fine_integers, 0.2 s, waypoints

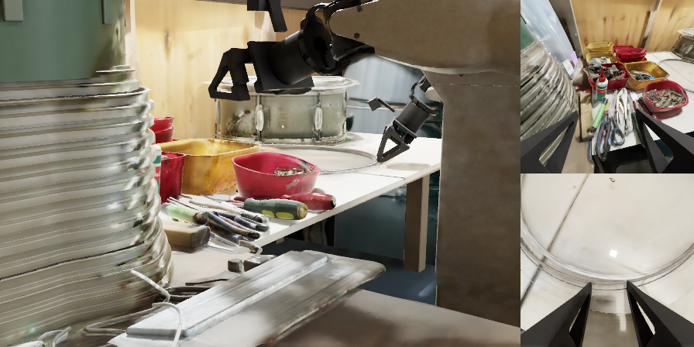R 402 -419 21, 54 24 -81, 39 -92 -1, 52. L 306 276 218, 92 -14 -37, -15 -99 0, 89. Camera -266 1048 275, 56 -81 -18, -82 -57 0
40223,-41852,2137,-28086,-5634,-9068,5230,30645,27641,21829,25302,-1895,17075,8921

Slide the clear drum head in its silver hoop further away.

43351,-40932,2320,-28146,-5940,-9144,5223,30653,27629,21828,25333,-1848,17036,8921
